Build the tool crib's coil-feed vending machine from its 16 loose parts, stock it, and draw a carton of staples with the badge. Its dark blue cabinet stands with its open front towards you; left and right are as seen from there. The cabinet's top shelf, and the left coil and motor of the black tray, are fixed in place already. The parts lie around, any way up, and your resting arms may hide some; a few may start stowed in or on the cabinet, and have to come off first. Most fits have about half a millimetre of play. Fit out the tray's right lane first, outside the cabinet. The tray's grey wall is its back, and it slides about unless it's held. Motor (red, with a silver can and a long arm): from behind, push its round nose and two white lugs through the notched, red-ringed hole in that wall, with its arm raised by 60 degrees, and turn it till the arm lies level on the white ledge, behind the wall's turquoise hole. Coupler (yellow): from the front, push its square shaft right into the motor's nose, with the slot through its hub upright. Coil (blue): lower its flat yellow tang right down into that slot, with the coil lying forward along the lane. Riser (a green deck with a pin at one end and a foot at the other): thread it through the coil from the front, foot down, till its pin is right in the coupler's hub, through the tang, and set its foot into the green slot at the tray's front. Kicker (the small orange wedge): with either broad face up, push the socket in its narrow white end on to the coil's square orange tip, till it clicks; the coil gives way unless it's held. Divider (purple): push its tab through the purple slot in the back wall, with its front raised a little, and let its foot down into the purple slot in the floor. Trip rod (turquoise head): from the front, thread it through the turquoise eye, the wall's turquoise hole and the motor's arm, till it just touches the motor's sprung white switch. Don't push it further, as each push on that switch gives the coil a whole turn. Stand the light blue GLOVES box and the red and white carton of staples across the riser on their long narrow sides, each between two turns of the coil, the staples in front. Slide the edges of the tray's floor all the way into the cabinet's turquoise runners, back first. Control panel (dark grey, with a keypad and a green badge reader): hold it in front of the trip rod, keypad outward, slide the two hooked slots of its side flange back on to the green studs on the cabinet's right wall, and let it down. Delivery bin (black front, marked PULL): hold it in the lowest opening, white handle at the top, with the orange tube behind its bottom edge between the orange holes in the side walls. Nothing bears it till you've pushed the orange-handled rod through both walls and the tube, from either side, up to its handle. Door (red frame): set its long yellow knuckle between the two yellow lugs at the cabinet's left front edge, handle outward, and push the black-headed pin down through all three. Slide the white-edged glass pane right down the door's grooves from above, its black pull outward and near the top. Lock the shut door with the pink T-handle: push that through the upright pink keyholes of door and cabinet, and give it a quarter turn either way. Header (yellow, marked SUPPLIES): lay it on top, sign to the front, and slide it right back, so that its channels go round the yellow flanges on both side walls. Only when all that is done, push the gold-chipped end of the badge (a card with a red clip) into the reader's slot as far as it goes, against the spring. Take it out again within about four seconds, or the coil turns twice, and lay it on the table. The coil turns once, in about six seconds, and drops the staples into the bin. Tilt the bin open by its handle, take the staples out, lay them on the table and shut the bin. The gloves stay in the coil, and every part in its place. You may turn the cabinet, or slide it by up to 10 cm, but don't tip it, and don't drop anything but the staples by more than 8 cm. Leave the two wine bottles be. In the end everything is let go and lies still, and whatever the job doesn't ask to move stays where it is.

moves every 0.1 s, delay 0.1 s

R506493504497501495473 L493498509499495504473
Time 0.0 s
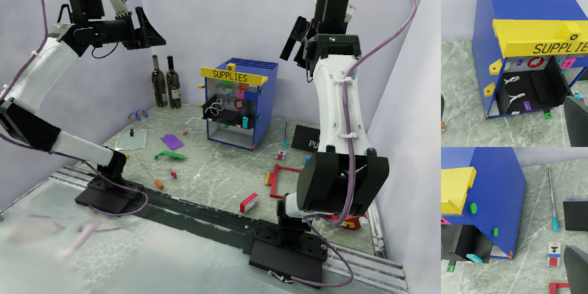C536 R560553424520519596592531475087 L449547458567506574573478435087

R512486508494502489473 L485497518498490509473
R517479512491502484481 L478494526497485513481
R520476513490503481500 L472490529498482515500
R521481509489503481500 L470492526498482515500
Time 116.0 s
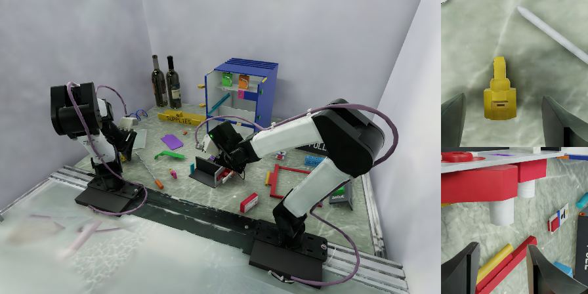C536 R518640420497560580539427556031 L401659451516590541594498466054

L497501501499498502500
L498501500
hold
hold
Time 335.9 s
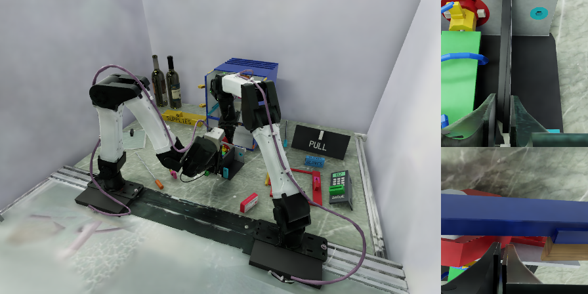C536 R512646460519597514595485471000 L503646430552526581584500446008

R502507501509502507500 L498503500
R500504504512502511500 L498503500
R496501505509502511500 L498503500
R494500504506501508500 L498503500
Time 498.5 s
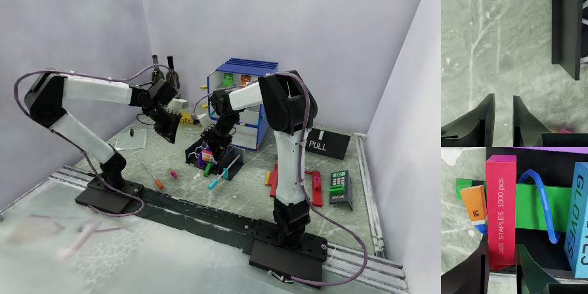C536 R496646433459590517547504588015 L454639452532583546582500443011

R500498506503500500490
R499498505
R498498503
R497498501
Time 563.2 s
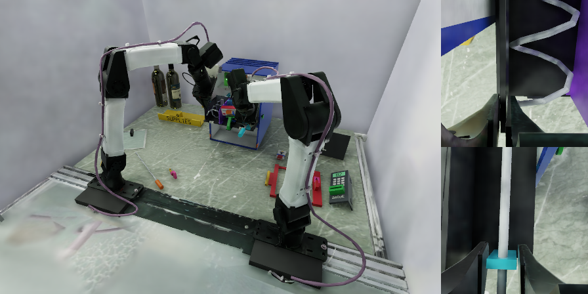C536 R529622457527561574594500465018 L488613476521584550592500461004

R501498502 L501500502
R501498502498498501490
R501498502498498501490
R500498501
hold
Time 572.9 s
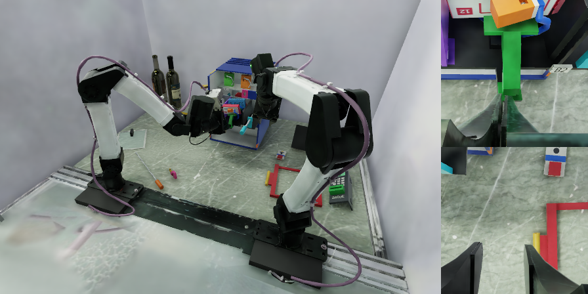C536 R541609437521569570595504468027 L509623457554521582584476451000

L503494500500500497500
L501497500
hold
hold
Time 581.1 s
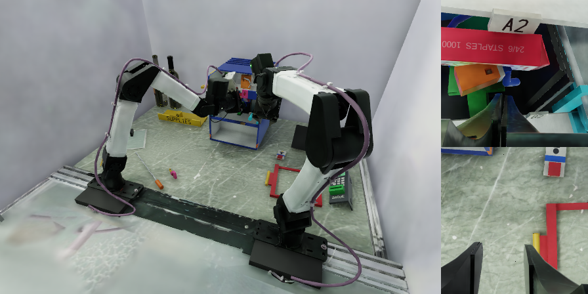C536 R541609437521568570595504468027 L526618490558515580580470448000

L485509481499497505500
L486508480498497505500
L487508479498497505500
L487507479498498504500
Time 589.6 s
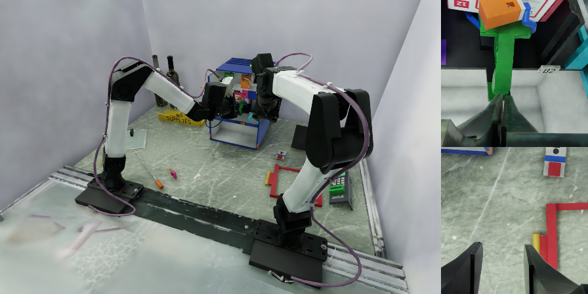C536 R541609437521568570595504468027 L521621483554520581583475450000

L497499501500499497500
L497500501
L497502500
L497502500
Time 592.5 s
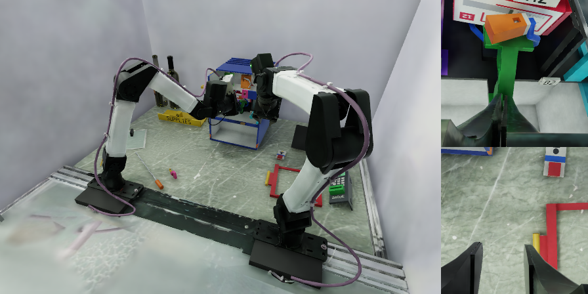C536 R541609437521568570595504468027 L522621489554517582583472451000

L499504501
L499504500
L499504500
L498503500
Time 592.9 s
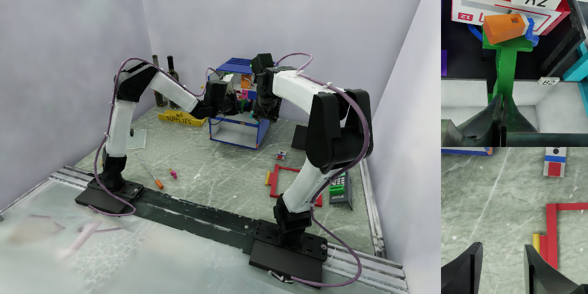C536 R541609437521568570595504468027 L523621489555517582582472451000

L499503500
L499503500
L499502500
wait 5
L500501503
L501501505500499501500
L502501508
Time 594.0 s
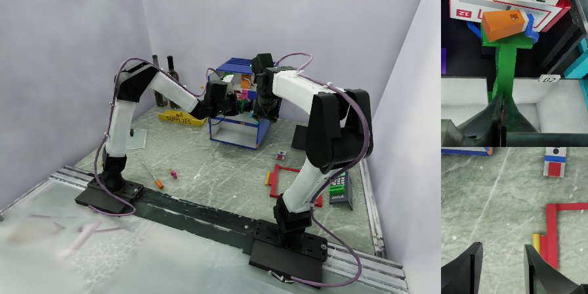C536 R541609437521568570595504468027 L523621489555518581582473450000

L502500510
L502498511
L502497511
L502497511
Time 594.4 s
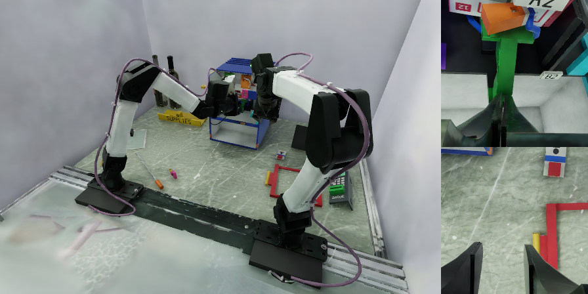C536 R541609437521568570595504468027 L524622491554519582583474451000

L503497511
L503496511
L504495511
L503495508
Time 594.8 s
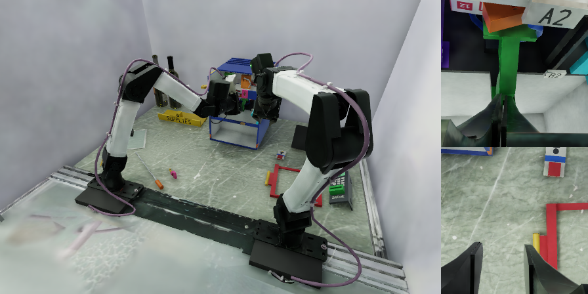C536 R541609437521568570595504468027 L524623494554520582583474451000

L502495505
L501495503
L501495503
L501495503
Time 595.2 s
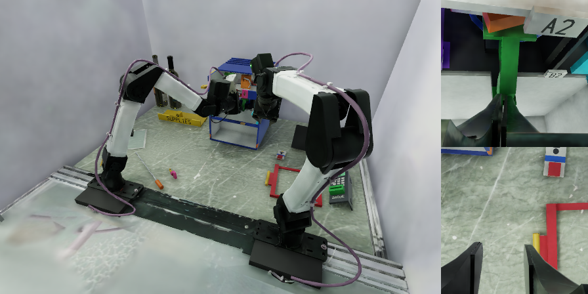C536 R541609437521568570595504468027 L525623495554520582584474451000

L501495503
L501495503
L501495503
R511508493494502499532 L498495495
R522516486488503497532 L495494488
R527520482486504497523 L493493484
R530526477482503496500 L490492476
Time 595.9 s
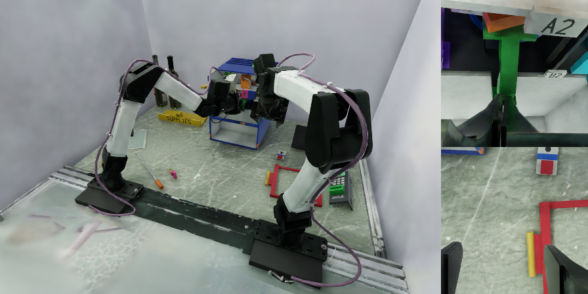C536 R545610436524570567593502464058 L524623494554520582584474451000

R529529474480502496500 L489489469
R526529474480501496500 L492480469502500496500
R527532471478501496500 L495469464503501494500
R528534469477501496500 L495465462504501492500
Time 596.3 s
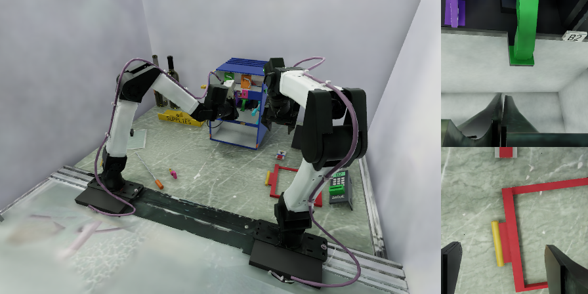C536 R554615432531577556591494459058 L520627489552524582585478453000

R526533470478501497500 L494468464503500493500
R528535468477501497500 L494469463503500493500
R528534467476501497500 L495470463502500492500
R526531469478501497500 L493473465501500493500
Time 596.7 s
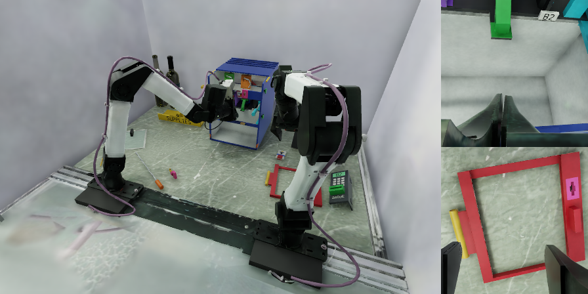C536 R564622427536584541588483456058 L519624480553522582585479451000

R527532467477501497500 L501474467501500493500
R528532466477501497500 L508475469501499493500
R527529467478501497500 L511478473500499494500
R530529466477502496500 L515478474500499494500
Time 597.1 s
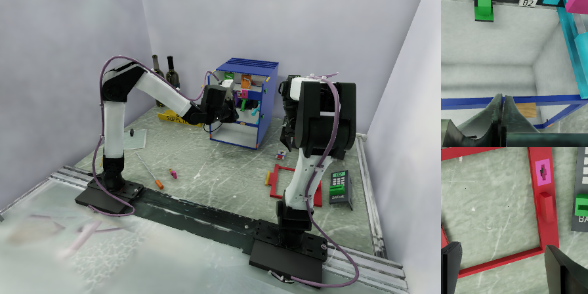C536 R572630421539588526586474456058 L519621472553521582585479451000

R531528466477502495500 L517474478500499493500
R529526467478502495500 L517475481500499492500
R530526466477502495500 L517482485500500493500
R529524468478502495500 L517489489499500495500
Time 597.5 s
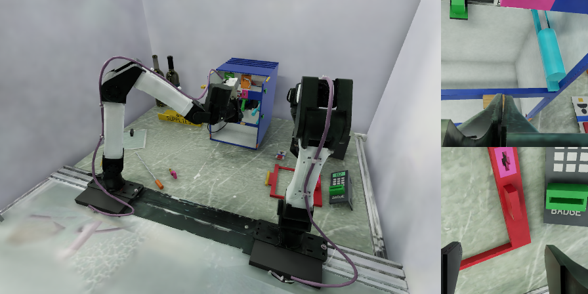C536 R581637415543590509583464458058 L523617467553520582584478451000

R529522469479502495500 L516492492499500496500
R520517475484501496500 L513490491499500495500
R517513478486501497500 L512488490499500495500
R514511480488500497500 L512487490500500494500
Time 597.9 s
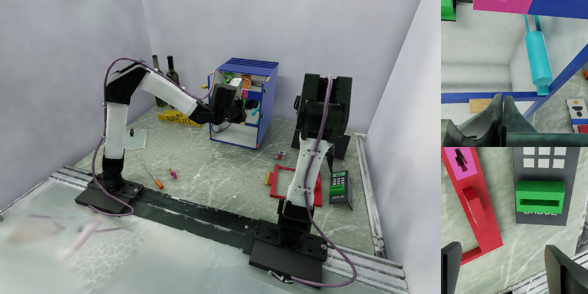C536 R589643409546589494581456461058 L526617467552520583585479452000

R515512480487501498500 L513488490500500494500
R514511480488501498500 L512489490499501494500
R511510481488500498500 L510489490499501494500
R509508482490500498500 L510487491499501494500
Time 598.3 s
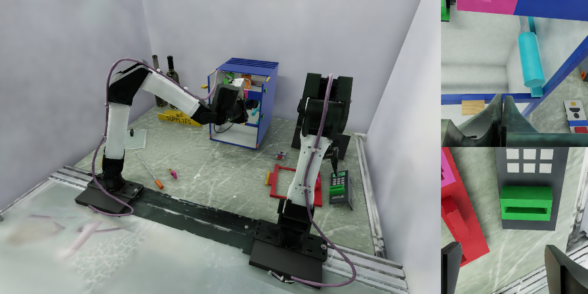C536 R593646407548587488579452462058 L528617467552520583585479452000

R507507482490500499500 L510487491500501494500
R507508482490500499500 L510488490500501494500
R507508481489501499500 L510489490500501495500
R505507483490500499500 L510488490500501494500
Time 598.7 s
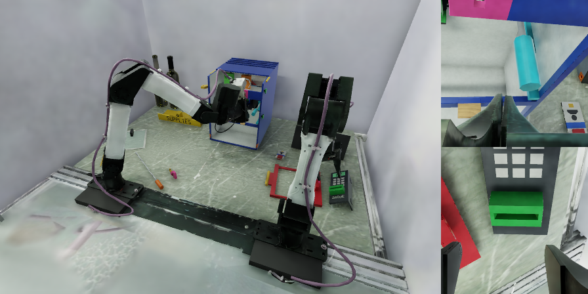C536 R596647406549586485578449463058 L529617467552520583585478452000

R503505484491500500500 L509486490500501494500
R501503486493500500500 L507487490500501494500
R500503486493500500500 L507487490500501494500
R500503486493500500500 L507487490499501494500
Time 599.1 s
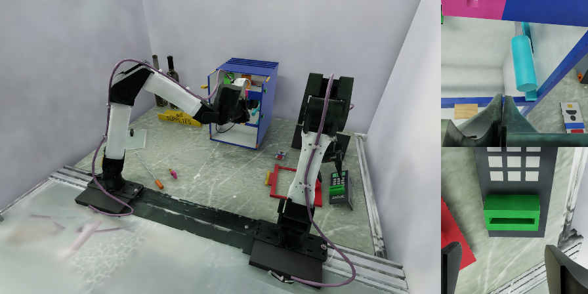C536 R597648405549585483578448464058 L530617467552520583585478452000

R500503486493500500500 L507487490499501494500
R499502487494500501500 L506488491500501495500
R499501490495500501500 L503491495500501496500
R499500493496499501500 L500493499
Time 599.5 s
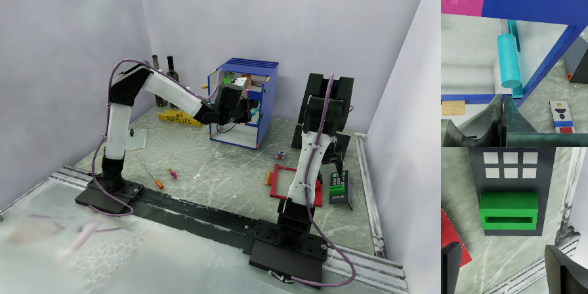C536 R597649403550584480577447466058 L531616465553519582584476451000

R499500496 L499493501
R499500497 L499494501
L499493501
L499494501
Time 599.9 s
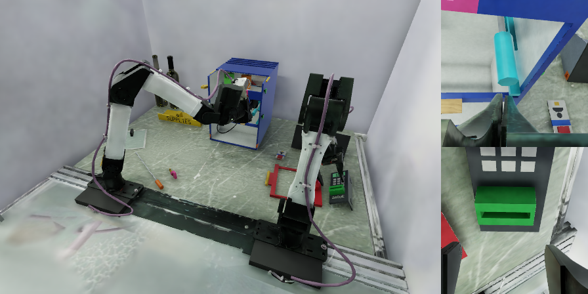C536 R597649402549584478578446468058 L532616464554519582584475451000

L499494501
L499495500
L499495500
L499496500
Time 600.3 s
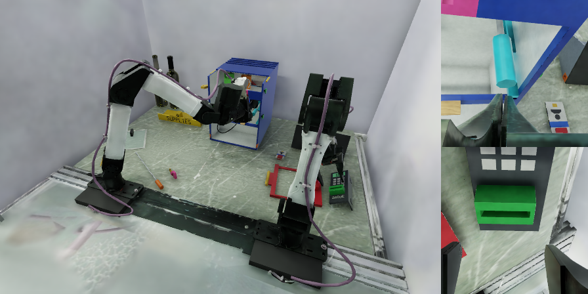C536 R597649401549584477578446468058 L532615464554518582583474451000

hold
hold
L500504499
L500504499
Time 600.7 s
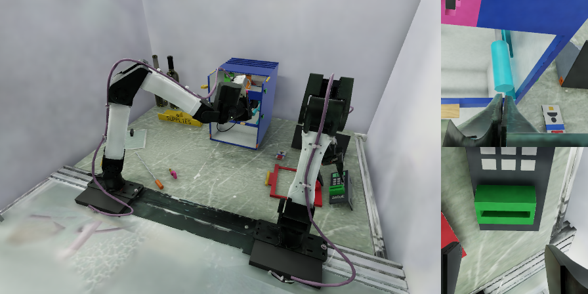C536 R597649401549584477578446468058 L532613464554517582583473451000

L500504499
L500504499
L500504500
L500504500
L500504500
L501507500
L502509502
L503510503
L504512504
L504512506
L504513508
L504513509
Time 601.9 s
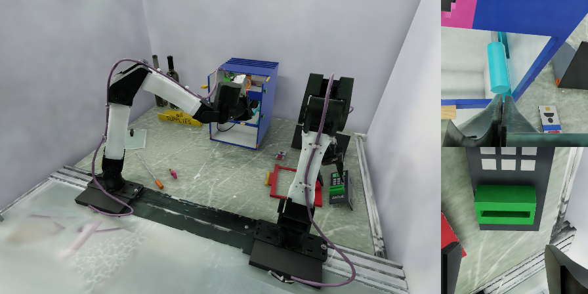C536 R597649401549584477578446468058 L532613464555516582582472450000

L504513511
L504512511
L505510512
L505508510
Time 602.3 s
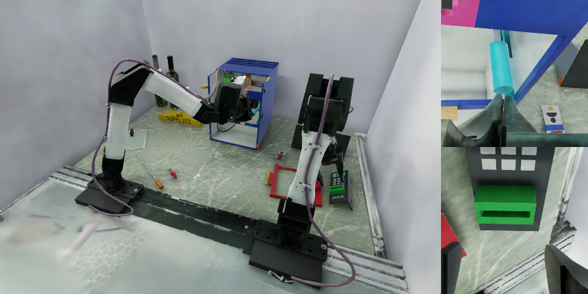C536 R597649401549584477578446468058 L532614465555517582582473450000

L505506509
L505504508
L505504507
L505504508
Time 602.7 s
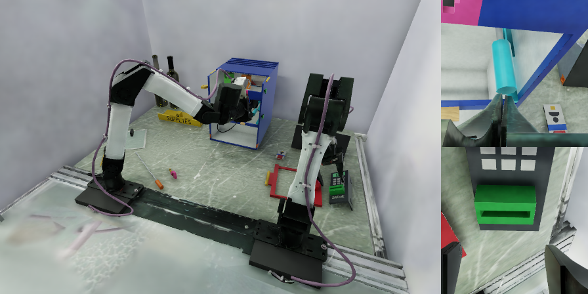C536 R597649401549584477578446468058 L532615466555518582582473450000

L504503507
L502502504
L501499502
L501498500
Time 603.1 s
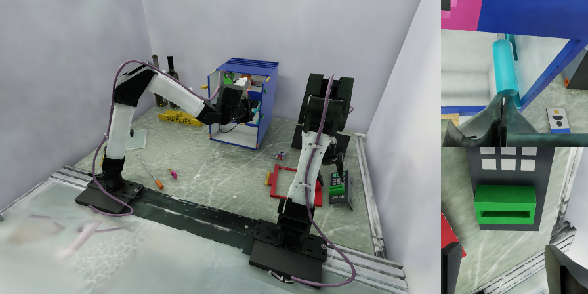C536 R597649401549584477578446468058 L533617467554518582583474451000

L501498500
hold
hold
hold
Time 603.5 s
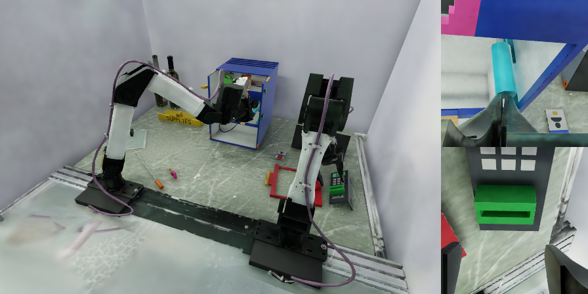C536 R597649401549584477578446468058 L534616468554518582583474451000

hold
L500501501
L500501501
L501501502
L501500503
L501499503
L500500502
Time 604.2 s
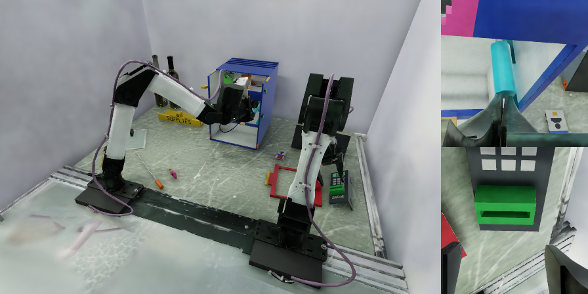C536 R597649401549584477578446468058 L534616468554518582583474451000

hold
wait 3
L500501502
hold
hold
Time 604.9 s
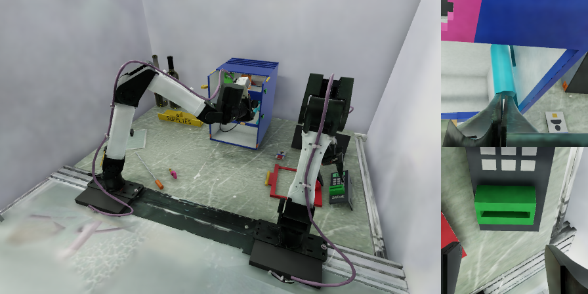C536 R597649401549584477578446468058 L534616468554517582583474451000

hold
hold
hold
R504507499501501500500
R508513498502501499500
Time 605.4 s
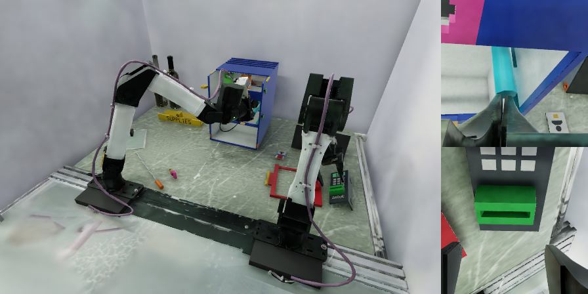C536 R597649401549584478578446468058 L534616469554518582583474451000

R511516498
R512516498
R511514501
R509514501
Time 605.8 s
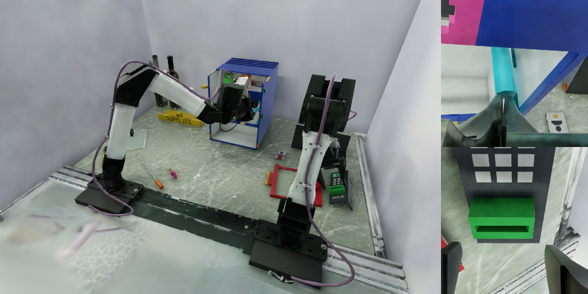C536 R599652400550584479577446466058 L534616469554518582583474451000

R505512500
R504513499
R504513498
R505514498
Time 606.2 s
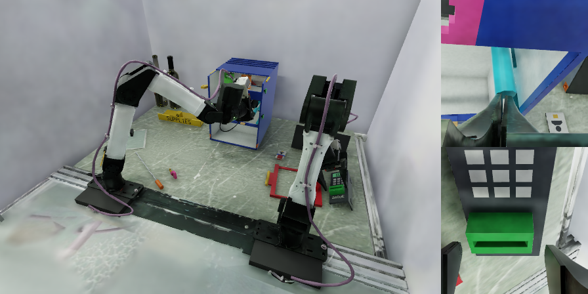C536 R601654400550584480577446466058 L534616469554518582583474451000

R506514497
R504511498
R503509499
R501507500
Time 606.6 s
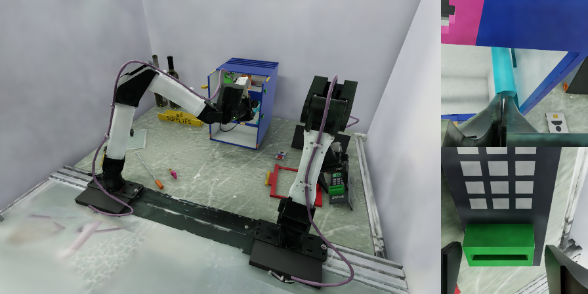C536 R602656400550584480577446466058 L534616469554518582583474451000

R501506499
R500506499
R500506499
R500505499
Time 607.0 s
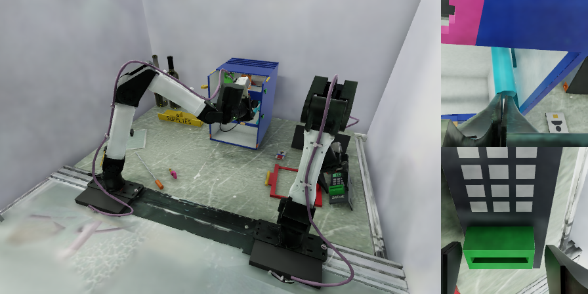C536 R602657400550584480577446466058 L534616469554518582583474451000

R500503499
hold
hold
hold
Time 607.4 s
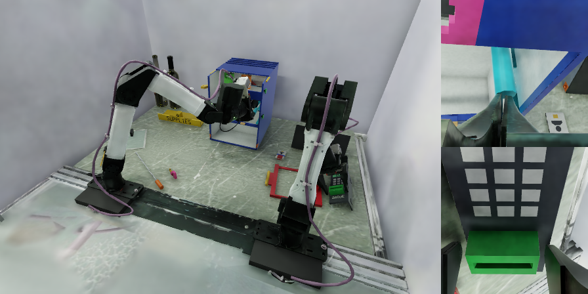C536 R602658399550584478577446467058 L534616469554518582583474451000

R500500500500501500460
R500500500500501500460
R500500500500501500460
R500500500500500500460
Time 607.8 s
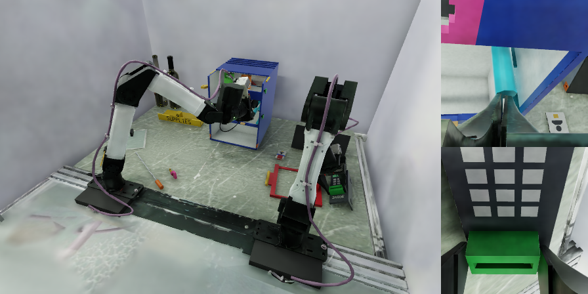C536 R602658400550584478577446467046 L534616469554518582583474451000

R500500500500500500460
R500500500500500500460
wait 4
R500487501 L496499492
R500475501 L492498485
R490466507506499500490 L485497476
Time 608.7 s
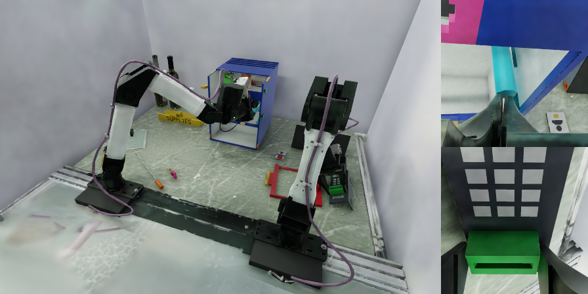C536 R602657399549584478577446467046 L534616469554518582583474451000

R482459515513497498490 L476496470
R479460518516497497490 L476490469
R473462524519495496490 L480480480504504497500
R468468524520495497490 L484478491508508497500
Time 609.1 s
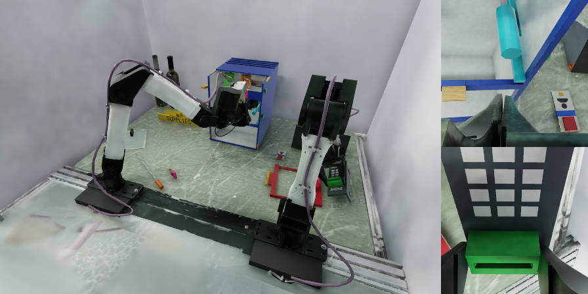C536 R599648402550585487578449464046 L530618462555520581583477449000

R471474520518496498490 L487484497509510498500
R468475520520496498490 L491482499511514497500
R467476519520497498490 L493476502513516496500
R470481516517497498490 L494474501512515495500
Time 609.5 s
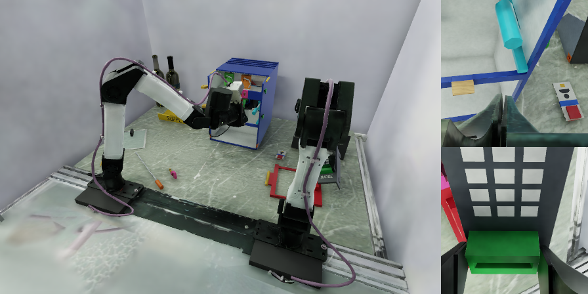C536 R590640409553585505579453460046 L527617461562516577578482441000

R468480520520496498490 L495470500513517494500
R468479521521497498490 L496469497514520494500
R472482519520497498490 L495473496513518495500
R471478525523497498490 L495472496514519495500
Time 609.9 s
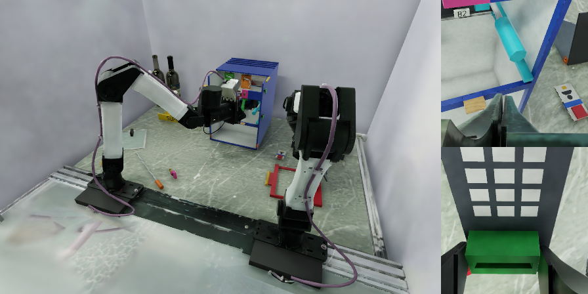C536 R580636414552583521581459459046 L525615463572510569569488429000

R472477526525498497490 L495471494515520495500
R476479524522498497490 L495474493513518495500
R474477526524498496490 L494473494514519496500
R474475528526499495490 L494472493515521496500
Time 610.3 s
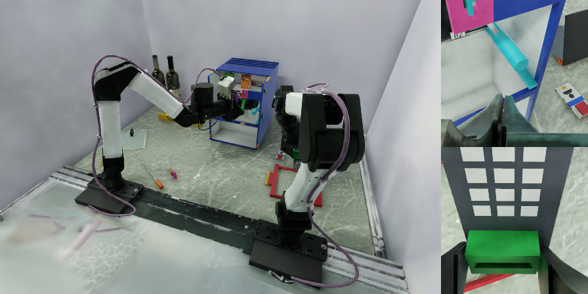C536 R571632419550578538584466458046 L524612465582504558558496419000

R478478524524500495490 L494475492514519496500
R476475527526499496490 L493475492515520496500
R476472529529500496490 L493475489515521496500
R479474526526500497490 L494477489513519496500
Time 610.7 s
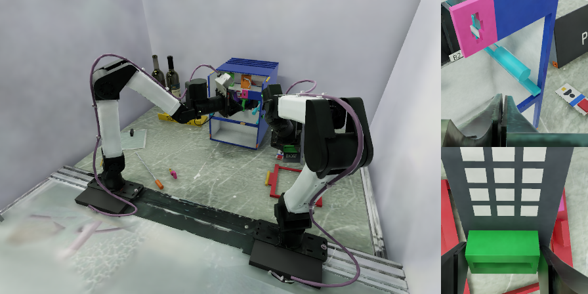C536 R562629425549570552586471458046 L523608467590499544544504410000

R475472528528499497490 L492476490514520496500
R474470530530499498490 L492475489516521496500
R478473525526500498490 L493476488514518496500
R474471528529499499490 L493473490515520496500
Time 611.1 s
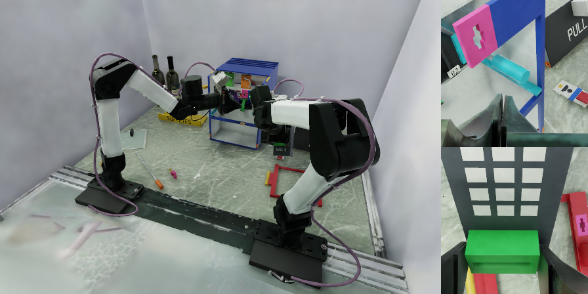C536 R554626431547558566588476458046 L521607468596497529529513405000

R472468530531499499490 L494471489517522495500
R476472525527500499490 L495471490515519495500
R472471527529499499490 L494471492516519495500
R471470529530499499490 L495476490516521497500
